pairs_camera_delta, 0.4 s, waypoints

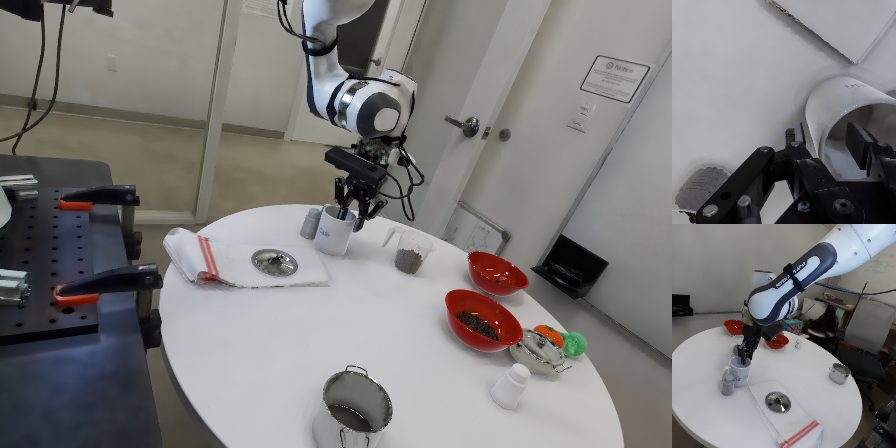R 32 -2 943, -29 86 42, -78 -46 42, 41. Camera 476, 28 -86 -42

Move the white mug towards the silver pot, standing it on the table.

position x=+3 y=+6 z=+6 rotation rx=+0.0 ry=+0.4 rz=-0.5 grip=-1
